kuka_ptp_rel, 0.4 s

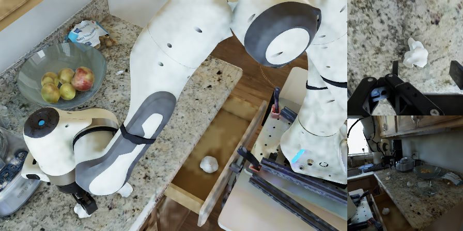R joints 41 35 3 -104 0 140 -27, 466 452 83, 0 0 -100, -94 34 0, 72. Camera 83 660 946, 28 -52 -80, -88 -47 0

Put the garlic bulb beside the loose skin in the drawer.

PTP_REL {A1 0.01, A2 0.06, A3 -0.03, A4 0.09, A5 0.06, A6 -0.01, A7 -0.01}
GRIP(71.3)
